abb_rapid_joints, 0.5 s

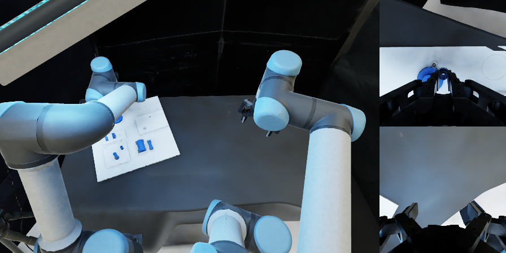R joints -205 -116 116 -90 -89 17, 335 -253 313, 1 1 -100, -66 -75 -1, 85. L joints -187 -59 95 -129 -88 -23, 661 312 70, 6 2 -100, 27 -96 -1, 14. Camera -81 5 982, 54 -4 -84, -7 -100 0
T_ROB_R: MoveAbsJ [-205.0,-116.2,115.7,-90.0,-89.3,16.7], vmax, fine, tool0;
T_ROB_R: g_MoveTo 84.9;
T_ROB_L: MoveAbsJ [-186.7,-59.3,95.0,-129.1,-88.4,-22.6], vmax, fine, tool0;
T_ROB_L: g_MoveTo 14.1;

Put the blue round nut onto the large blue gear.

T_ROB_R: g_MoveTo 85.0;
T_ROB_L: MoveAbsJ [-184.9,-58.5,95.7,-132.0,-87.9,-20.8], vmax, fine, tool0;
T_ROB_L: g_MoveTo 0.0;
